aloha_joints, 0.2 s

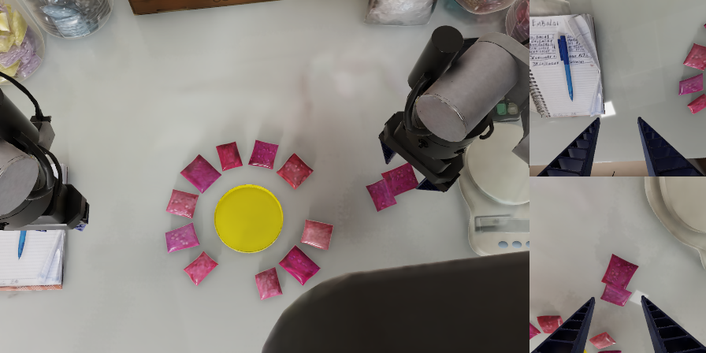R joints -41 -41 39 -86 -53 86 -1, 361 -210 65, 0 0 -100, -77 -63 0, 60. L joints -36 66 -40 -101 68 83 58, 330 312 122, 0 0 -100, -11 -99 0, 51. Camera 132 44 919, 28 -4 -96, -13 -99 0
[-0.637, 1.148, -0.706, -1.761, 1.181, 1.443, 1.008, 0.49, -0.723, -0.711, 0.682, -1.496, -0.929, 1.507, -0.020, 0.58]

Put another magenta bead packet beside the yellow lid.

[-0.637, 1.148, -0.706, -1.761, 1.181, 1.443, 1.008, 0.49, -0.667, -0.673, 0.627, -1.448, -0.873, 1.466, 0.233, 0.58]
